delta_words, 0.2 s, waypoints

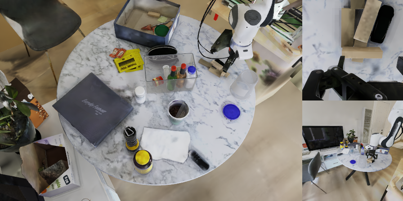R 412 1035 728, 1 100 0, 60 -1 80, 88. Camera 1094, 0 89 45, 100 0 0

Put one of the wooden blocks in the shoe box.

R left 7 down 10 near 10 tipleft 1 close 1
